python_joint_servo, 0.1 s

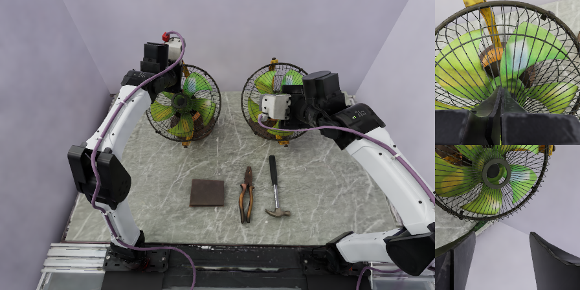R joints 29 77 87 -46 11 -72, 357 -184 338, 80 21 -57, 58 -1 81, 62. L joints -14 104 106 -35 0 0, 498 184 285, 82 -20 -54, -23 -97 1, 0. Camera -162 24 872, 57 4 -82, 2 -100 -3
right.servo_j([0.506, 1.337, 1.519, -0.804, 0.197, -1.263])
right.gripper.move(0.062)
left.servo_j([-0.239, 1.817, 1.852, -0.615, -0.007, -0.006])
left.gripper.move(0.000)

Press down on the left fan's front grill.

right.servo_j([0.504, 1.344, 1.518, -0.803, 0.195, -1.264])
left.servo_j([-0.238, 1.853, 1.846, -0.668, -0.009, -0.002])
